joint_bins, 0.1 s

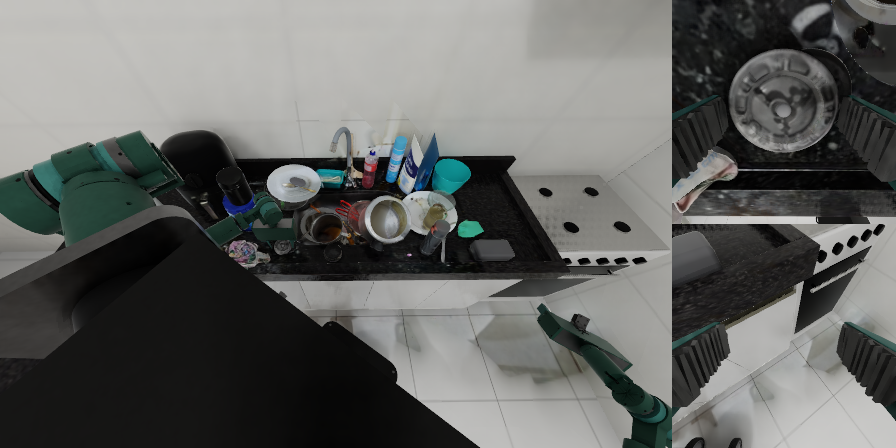R joints -102 79 115 -98 25 43 -12, 562 -455 99, 75 2 -66, 2 -100 -1, 80. L joints 90 81 -86 -95 -10 94 -55, 283 486 30, 1 1 -100, 57 -82 0, 80. Torso joints 186. Base. Head 34 56. Camera 50 45 846, 46 32 -83, 56 -83 -1

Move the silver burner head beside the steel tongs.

128 128 128 128 128 128 128 255 128 128 128 128 128 127 128 254 128 128 128 128 128 128
